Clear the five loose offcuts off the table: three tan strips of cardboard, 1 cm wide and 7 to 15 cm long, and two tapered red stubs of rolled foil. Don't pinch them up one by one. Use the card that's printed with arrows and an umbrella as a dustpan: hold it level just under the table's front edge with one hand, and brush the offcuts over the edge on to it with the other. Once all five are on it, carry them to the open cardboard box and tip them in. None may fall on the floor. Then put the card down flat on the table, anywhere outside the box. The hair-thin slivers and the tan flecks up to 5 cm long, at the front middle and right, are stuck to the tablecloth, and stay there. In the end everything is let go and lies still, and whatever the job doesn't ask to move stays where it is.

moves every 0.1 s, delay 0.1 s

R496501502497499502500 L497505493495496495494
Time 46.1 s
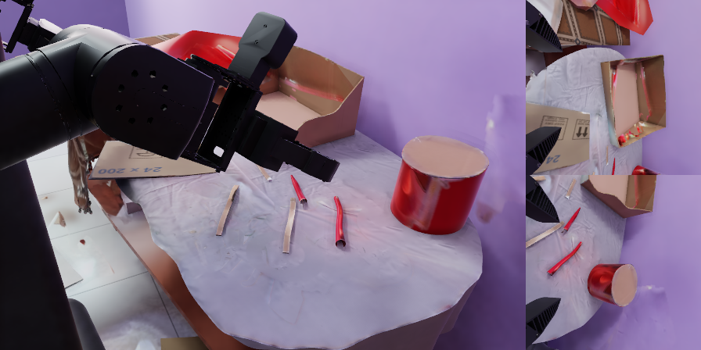C530 R514581392558559556568503427094e414534307 L415582492578556526533497406094e319516410

R492502503494497504500 L495510485490492490494
R490499507493496505491e525505492 L490518477485489486488e501492483
R489500508492496506491e531507494 L489520473482487483490e499491486
R489499508491494506486 L485524471481487483486
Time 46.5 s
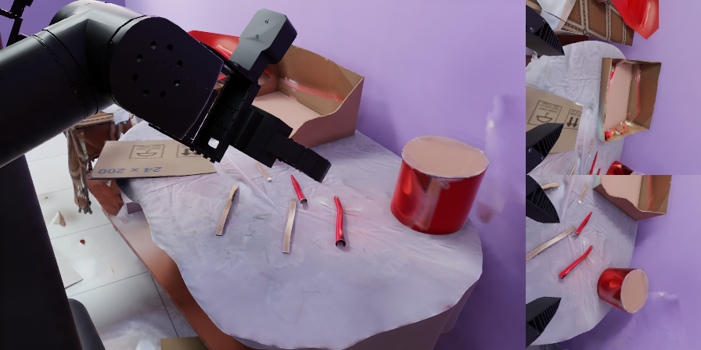C530 R510583393551569552571501429090e420536307 L413586485584546528543473414084e320515405

R488499509491494506490 L487522471481486482490
R488499509491495506488 L488522472481486482486e500497496
R487499510492495507492 L488523470481487483490e499499500
R488498510492495507489 L488524469481487483486
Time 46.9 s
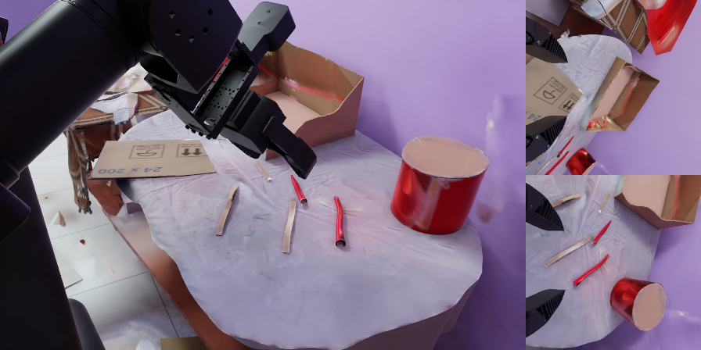C530 R503585395538582544576499435074e432539311 L407595473589528537546436439067e322515401

R489499510491495506492 L489523470481487482490
R489500508490495506489 L492523472482487482486e507509502
R491502500487496508492e578489494 L493523473482487482490e508512505
R488500500485495510489e577488504 L498526474481490481488
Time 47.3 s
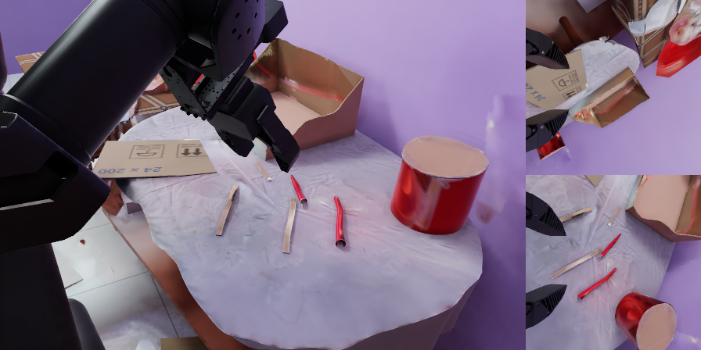C530 R499586399531586540580499440064e444540314 L403602464586516548536414464053e325519401

R487498499483495511492e575487511 L502528478481492481492
R487498499482494512490e576482513 L507531486482493480492
R488499497481494512493e575477513 L512534490483495480495
R491501495482495511491e567476512 L513528494487497484495e528530528
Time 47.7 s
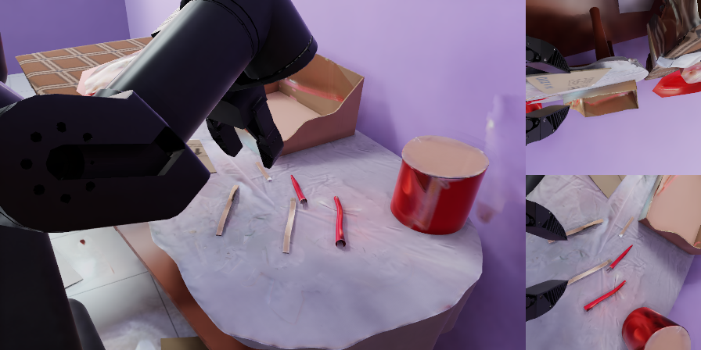C530 R492586403519593531583501445053e462537316 L404614457584504554510401492044e334528406

R493504494484495509494e555477512 L511521497491498488500e523523527
R499505497491497503500 L507512497496501495500
R500502499 L504505498
hold
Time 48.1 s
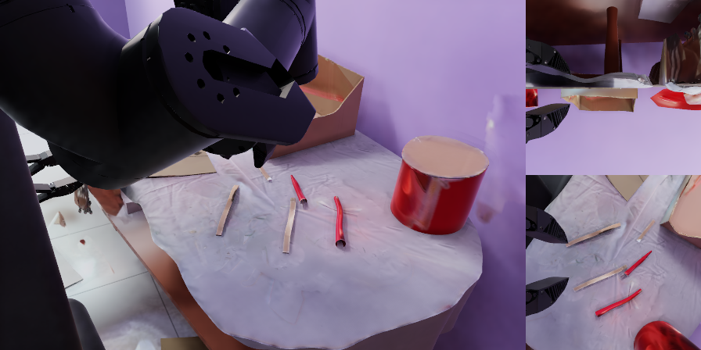C530 R490587401511598518586500448048e477531319 L407619456583500555500400500041e341535413

hold
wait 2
R503505501499498501500 L508500502
R506509503498495503500 L514500504
R510513506498493505500e522488512 L520498508500500499486
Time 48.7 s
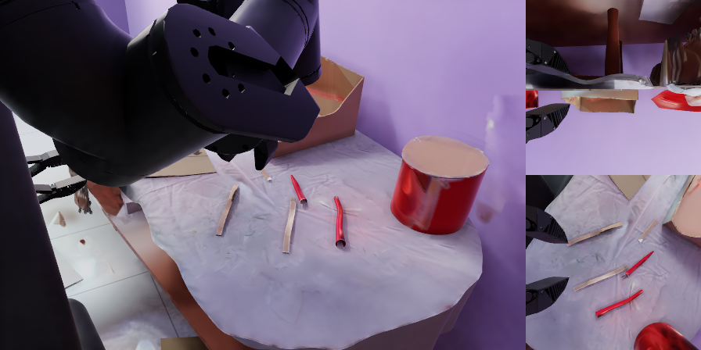C530 R492589401508598517587501451048e479530321 L409620457584500555501400500041e341535413

R512515507498491505500e525485516 L523499510500499499486
R518519505496489505500 L521499511500499499481e502505514
R517522507495488507500 L518499510500500500487e499504517
R518522509495488508500 L511499502500502500473
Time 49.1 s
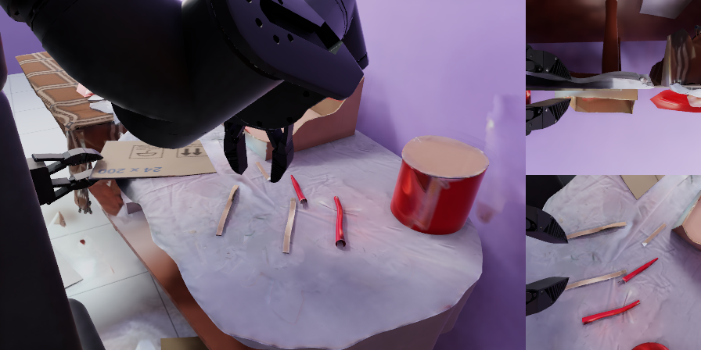C530 R496597405495599513593509465048e488524329 L417620461583501556501400500021e343537416

R522521508495486507500e535465528 L505498499500501499478
R519521506495487506500e530466527 L500500499500500500488
R519520505496487506500e526466529 L500500500
R517515503496490504500e519472526 Le497501511
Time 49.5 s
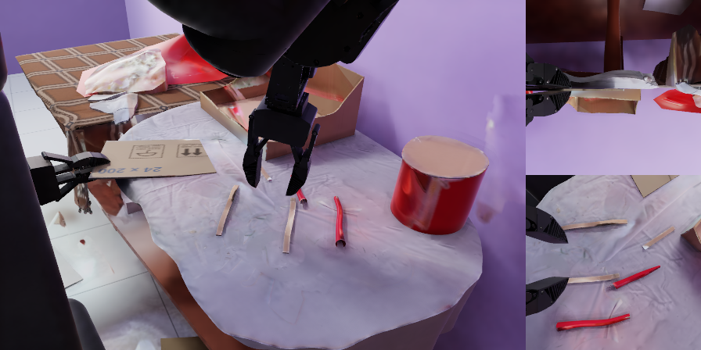C530 R503606408483598506597518482048e499513340 L417619461583500556500400500003e342537419

R513512501496492502500 Le496501513
R507507500498496501500 L503499497
R502502499
L498500502
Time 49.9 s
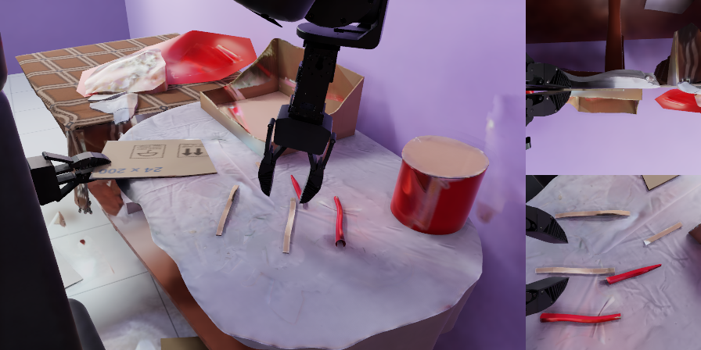C530 R506608408481598503597519486048e502508346 L418619461584500555500400500003e342537420

L498501501
hold
hold
hold
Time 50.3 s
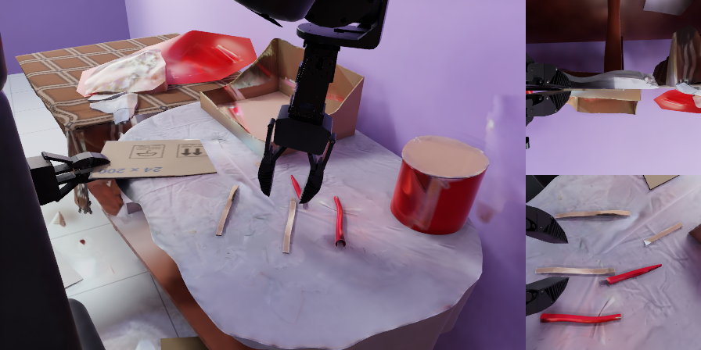C530 R506608408481598503597519486048e502508346 L418619461583500555500400500003e342537421

hold
hold
hold
L499491498500501500498
L498483497500503500498
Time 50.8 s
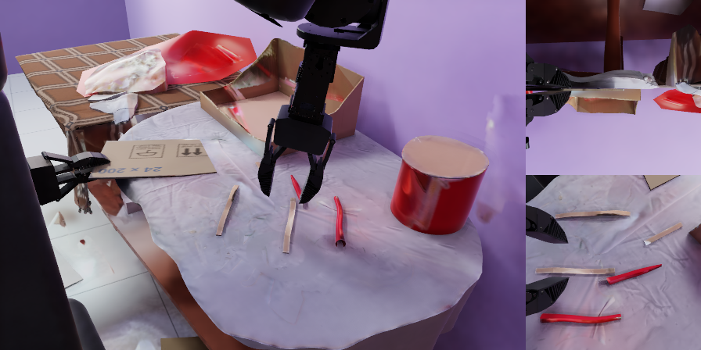C530 R506608408481598503597519486048e502508346 L418617461584500554500400500003e338536423

L498485488498511501498
L499490482496518501498
Re505492502 L498493480496521501498
Re505490502 L499494479496522501498
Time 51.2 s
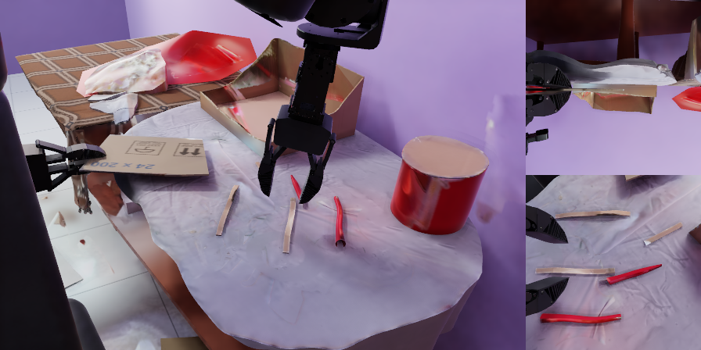C530 R505608409480598503597521486048e503507346 L418613456594502535501400503003e330531429

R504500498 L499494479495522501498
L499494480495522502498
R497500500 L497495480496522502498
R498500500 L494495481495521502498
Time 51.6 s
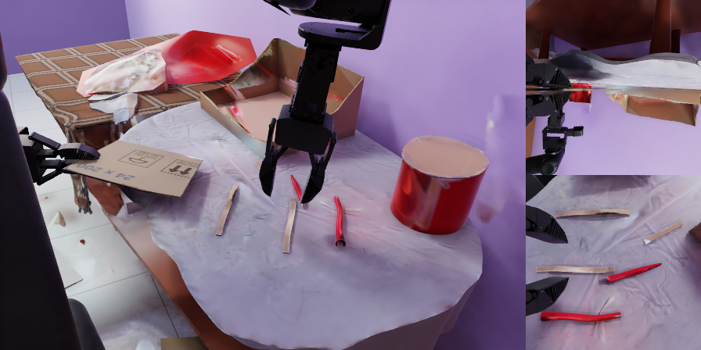C530 R506608408481598503597519486048e503505347 L417611446600506500506401510003e325526444

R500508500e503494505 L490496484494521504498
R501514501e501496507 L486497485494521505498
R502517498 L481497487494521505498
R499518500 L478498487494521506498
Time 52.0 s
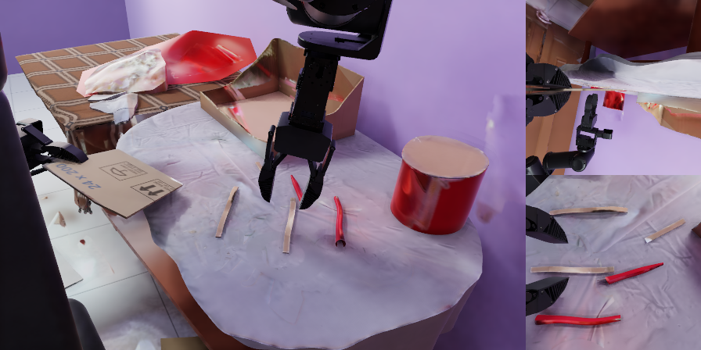C530 R506613409481598503597519486048e503506348 L410609440594512469517403515003e325522457

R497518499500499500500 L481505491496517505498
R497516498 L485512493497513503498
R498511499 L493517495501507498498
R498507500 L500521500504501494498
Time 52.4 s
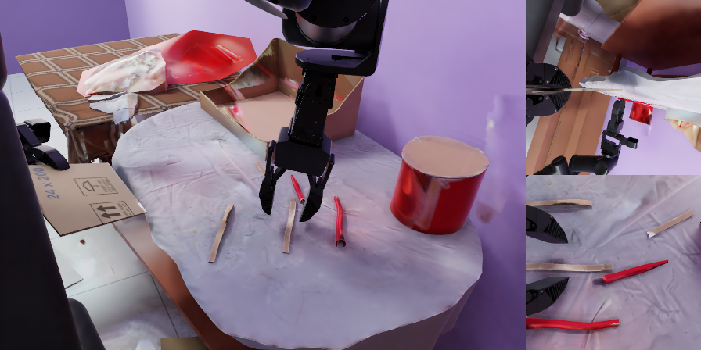C530 R506618409482598503597519487048e502507350 L405614438588512455520403513003e331524461

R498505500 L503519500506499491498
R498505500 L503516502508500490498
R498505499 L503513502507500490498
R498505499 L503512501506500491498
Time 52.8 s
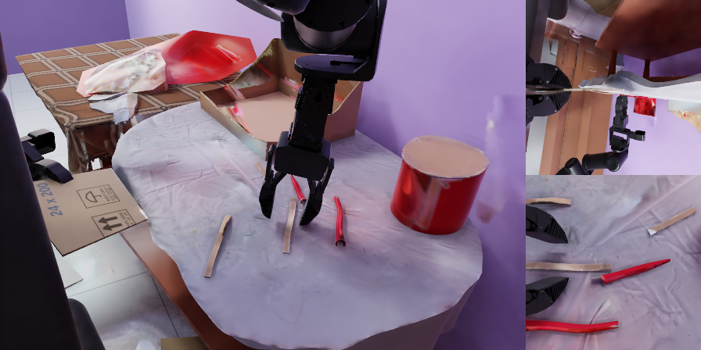C530 R506620409482598503597519487048e501508350 L405619438589503455506400505003e338532456

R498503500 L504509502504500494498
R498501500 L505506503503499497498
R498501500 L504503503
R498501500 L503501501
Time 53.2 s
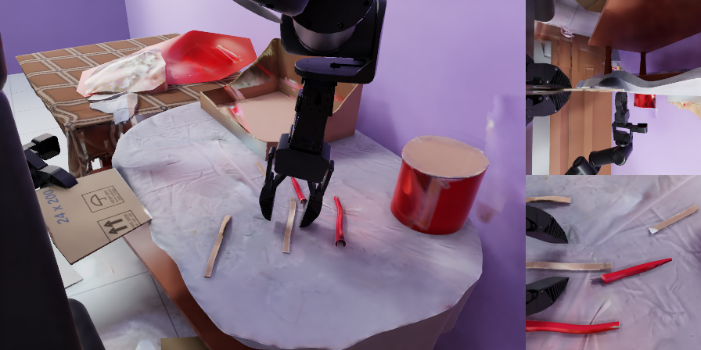C530 R506620408482598503597519487048e501508350 L407622439590500456500400500003e345536454

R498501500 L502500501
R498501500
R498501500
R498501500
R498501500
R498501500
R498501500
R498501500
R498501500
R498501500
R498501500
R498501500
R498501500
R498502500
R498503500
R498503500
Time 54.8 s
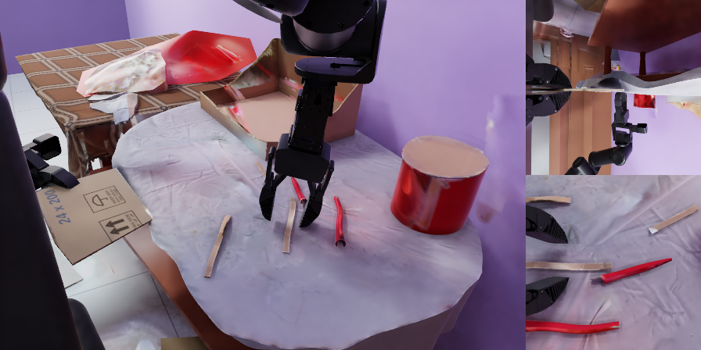C530 R506620408481598503597519487048e501508350 L407621439590500456500400500003e345536454

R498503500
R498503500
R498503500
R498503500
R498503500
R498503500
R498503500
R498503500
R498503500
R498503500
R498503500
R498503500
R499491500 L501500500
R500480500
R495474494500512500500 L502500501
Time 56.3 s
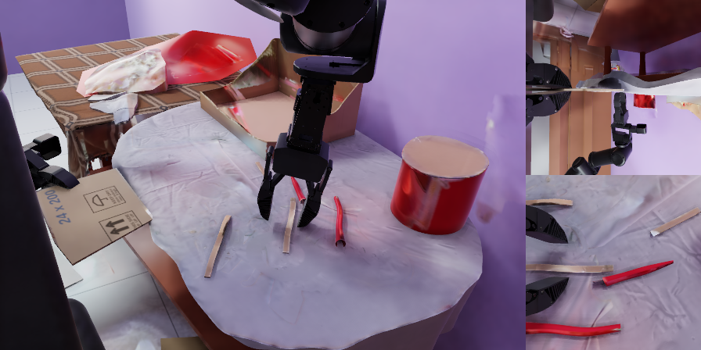C530 R505617407481598502597519487048e501509346 L407622439590500456500400500003e345536454

R489475489501524500500 L502500501
R479488479502531502500
R476496478502535502500 L502500501
R474500475501536502500 L502500501
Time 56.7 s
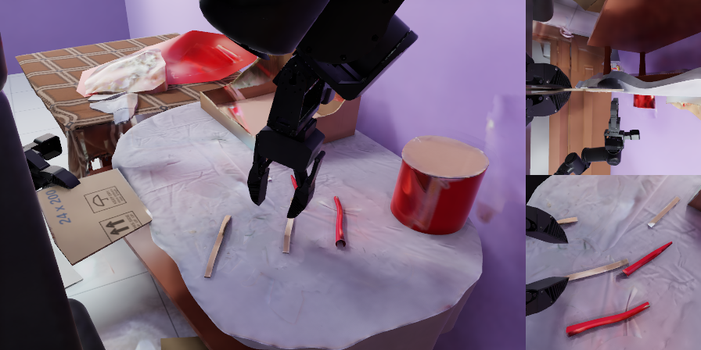C530 R500610401484598512583519447048e498512329 L407622440590500456500400500003e345537454

R474500476502536502500 L502499501
R472500475502535502500
R471500474501535502500
R470498475501535502500
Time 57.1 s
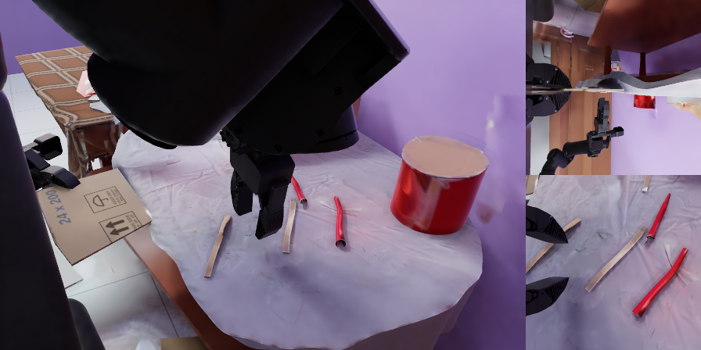C530 R491611391493598521543522413048e487516305 L407622439590500456501400500003e345536454

R470498475501535502500
R471499476501533503500e463501465
R472499477501531503500e462503472
R479505483501521502500
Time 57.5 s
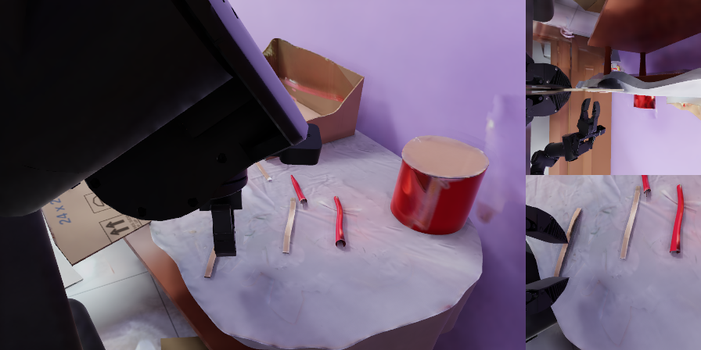C530 R482610382503597524495524403048e475516291 L407622439590500456501400500003e345536454

R482511490500510502500
R493508496500505500500
R497503498
R498501499
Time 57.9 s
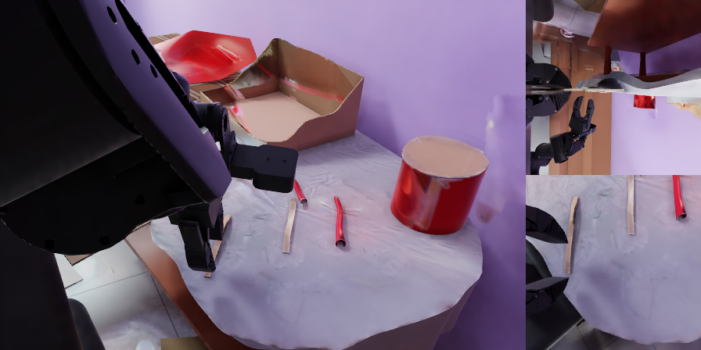C530 R478613379504597524486525404048e468517288 L407622439590500456501400500003e345536454

hold
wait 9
R499506501 L501500501
R498511501500499500500
R499514500
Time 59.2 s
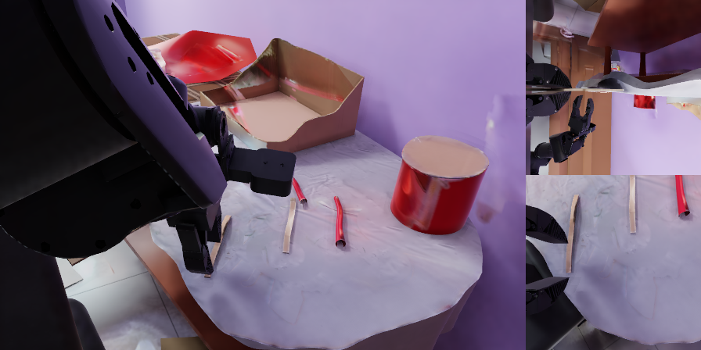C530 R476615379503597524486524404048e468518288 L407622439590500456500400500003e345537454

R501514501 L500499501
R501510501 L500499500
R502506501 L501499500
R504502509 L501499501
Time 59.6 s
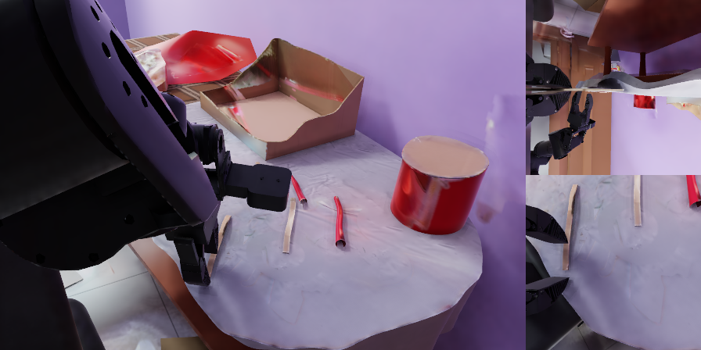C530 R476620380503597524486524404048e467521291 L407622439590500456500400500003e345537454

R505501517 L500500501
R506500524
R507499527
R506500528
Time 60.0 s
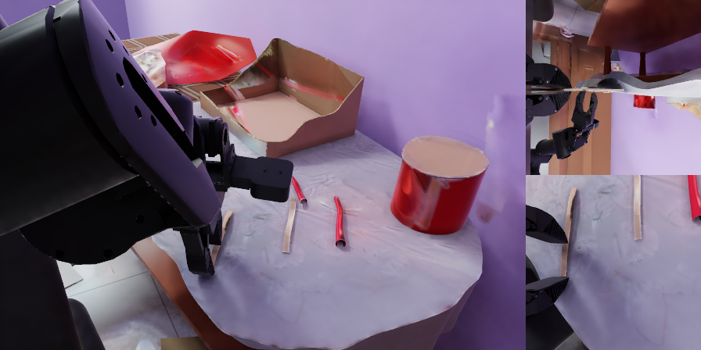C530 R477620389503597524486524404048e466526297 L407622439590500456500400500003e345537454

R507500528
R507500528
R507500528
R506500524
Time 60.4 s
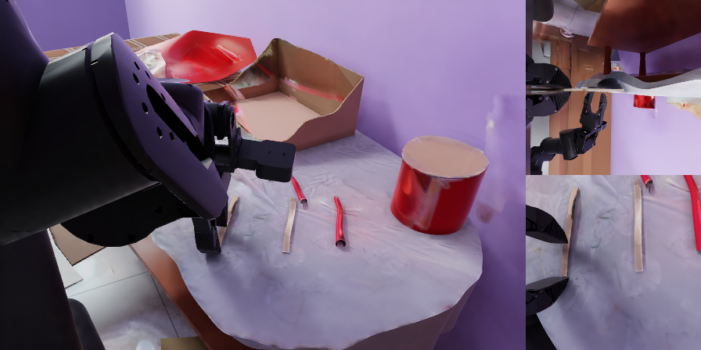C530 R478620400503597524486525404048e467531304 L407622439590500456500400500003e345537454

R506500521
R505487510499499500500
R504473501500498500500
R513475501500485499500e516490495
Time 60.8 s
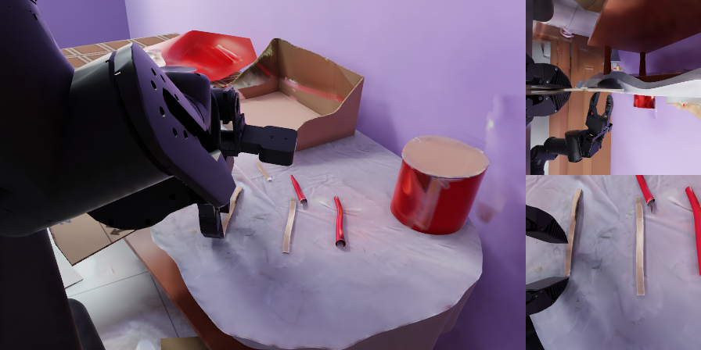C530 R479615404502597524488524404048e470531310 L407622439590500456500400500003e345537454

R520483503500471498500e530486504
R532491503500466497500
R534497503499464497500
R532500503498463497500
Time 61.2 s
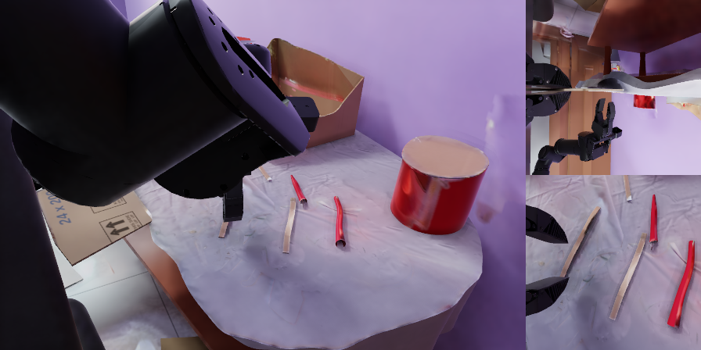C530 R486611405490597521542524412048e483525316 L407622439590500456500400500003e345537454

R532500504498463497500
R532499504499464497500
R531499504499464498500
R531499503498463498500
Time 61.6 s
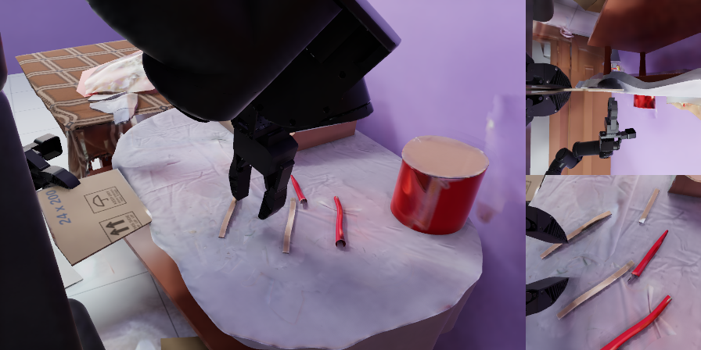C530 R497612407482597513582522448048e496516333 L407622439590500456500400500003e345537454

R530497505498463497500
R525497504498469497500
R520498502498473498500
R513499499498486498500
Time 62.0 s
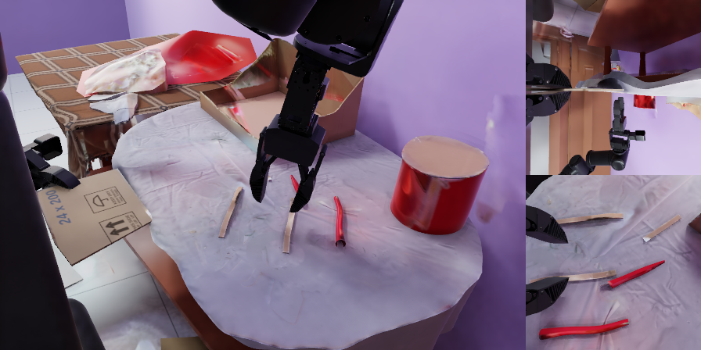C530 R504612409480598503597520486048e502509345 L407622439590500456500400500003e345537454

R508498498499497498500
R504499499
R504499499
R503499500
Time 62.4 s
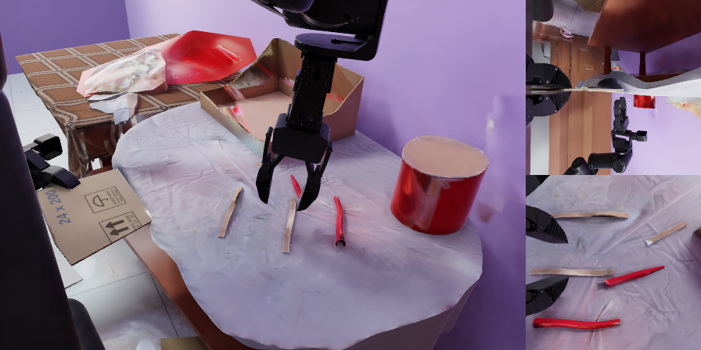C530 R505612409481598503597519487048e503507347 L407622440590500456500400500003e345537454

R503499500
R503499500
R502499499
hold
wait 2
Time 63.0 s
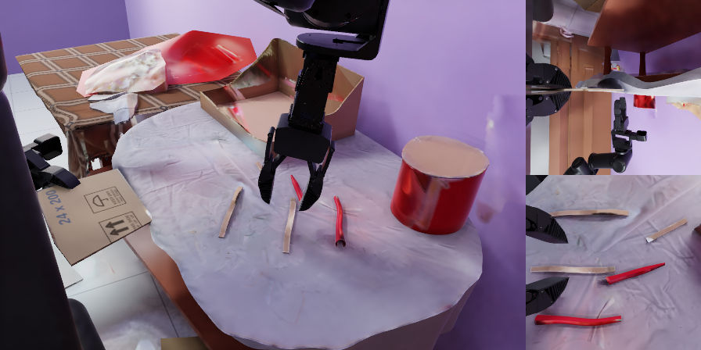C530 R506612408481598502597519486048e503507347 L407622440590500456500400500003e345537454

hold
R500507501
R500515500
R498520498
R496521496
